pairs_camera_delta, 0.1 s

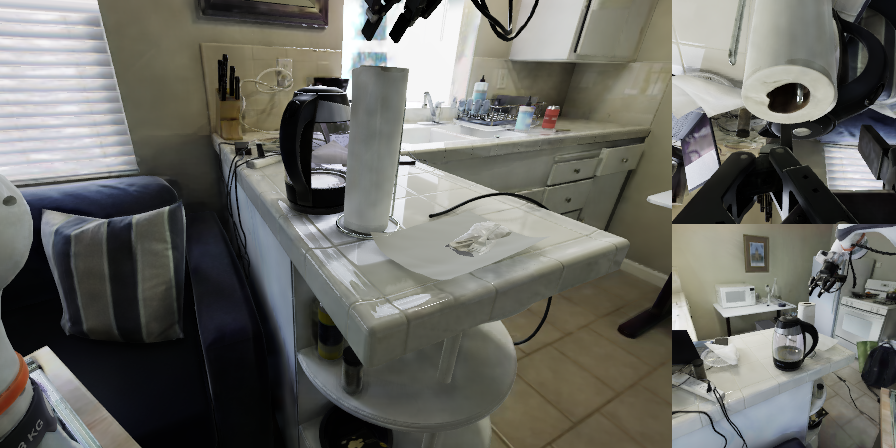R 70 -286 494, -41 47 78, -80 24 -56, 53. Camera 279, 2 -91 -42

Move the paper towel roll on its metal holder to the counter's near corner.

position x=-9 y=+16 z=+23 rotation rx=+0.4 ry=-0.4 rz=-0.2 grip=+1
